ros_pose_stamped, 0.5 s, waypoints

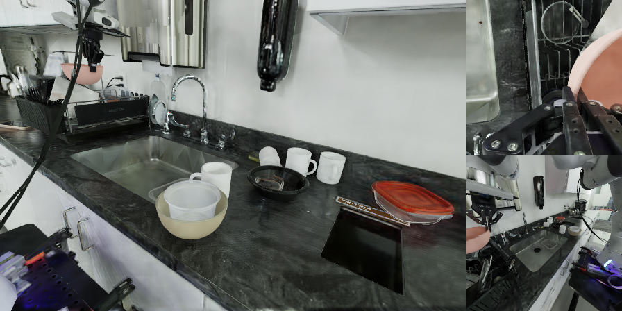R 536 540 437, 2 24 -97, 1 97 24, 5. Camera 16 -461 490, 80 48 -36, 54 -84 8
pose: {position: {x: 0.5356, y: 0.5395, z: 0.4366}, orientation: {x: 0.007, y: 0.992, z: 0.123, w: 0.008}}
gripper: {position: 0.0046}

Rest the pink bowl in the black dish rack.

pose: {position: {x: 0.5429, y: 0.5583, z: 0.3733}, orientation: {x: 0.011, y: 0.992, z: 0.122, w: -0.002}}
gripper: {position: 0.0000}
